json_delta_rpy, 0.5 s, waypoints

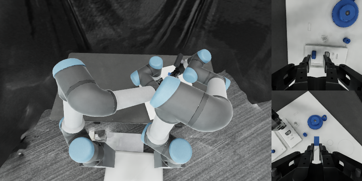R 511 -277 121, 18 41 -90, 91 -41 0, 11. L 434 -142 64, -1 -2 -100, 34 -94 2, 27. Camera -92 -42 1046, 46 2 -89, 1 -100 -2

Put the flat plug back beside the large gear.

{"right": {"position": {"x": 0.2, "y": 0.0, "z": -0.1}, "rotation": {"roll": 0.0, "pitch": -0.1, "yaw": 0.0}, "grip": 0.00}, "left": {"position": {"x": -7.1, "y": 6.0, "z": -4.7}, "rotation": {"roll": 1.1, "pitch": -0.9, "yaw": -3.0}}}
